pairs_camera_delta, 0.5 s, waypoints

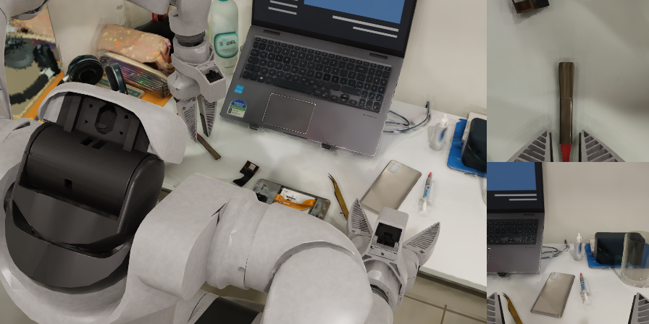R 244 89 1065, 34 -38 86, 93 27 -25, 119. L -94 -64 1443, 3 73 69, -83 40 -39, 25. Camera 1009, 0 -70 -72

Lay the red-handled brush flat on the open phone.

L: position x=-1 y=+5 z=+4 rotation rx=-0.1 ry=+0.0 rz=+0.1 grip=-1
